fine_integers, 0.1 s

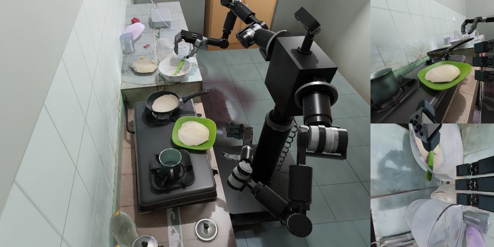R 441 -616 344, 26 7 -96, -72 68 -15, 66, tips -112 -56 137, -124 -131 138, -99 -150 138, -75 -169 130. L 305 179 270, 92 -30 -27, -21 -93 30, 114, tips -110 43 144, -162 175 129, -134 194 130, -107 213 121. Camera 599 1029 1310, -7 -70 -71, -99 10 0
44131,-61565,34420,-11629,26298,-651,6556,-11170,-5602,13692,-12440,-13115,13772,-9929,-15007,13783,-7492,-16876,13036,30457,17863,27012,22436,3,16191,11400,-11031,4251,14370,-16160,17503,12876,-13404,19427,12956,-10743,21287,12112

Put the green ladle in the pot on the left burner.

45623,-61967,33683,-13857,27730,-1890,6496,-11163,-5573,13710,-12484,-13167,13770,-9965,-15053,13782,-7507,-16897,13039,30464,17858,27022,22434,5,16192,11400,-11007,4271,14365,-16160,17502,12870,-13360,19377,12984,-10698,21231,12142
